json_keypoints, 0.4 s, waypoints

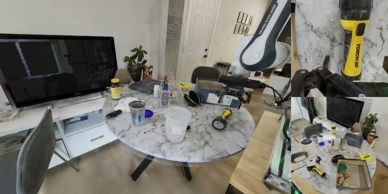R 279 -70 109, -2 0 -100, 100 9 -2, 88. Camera 146 637 430, 69 -58 -43, -64 -77 0
{"arm": {"points": [281.5, -70.3, 229.4, 225.1, -74.3, 110.6, 332.5, -65.1, 108.2]}}

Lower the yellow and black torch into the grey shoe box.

{"arm": {"points": [280.5, -61.1, 170.3, 227.0, -66.4, 50.2, 334.2, -55.3, 50.3]}}
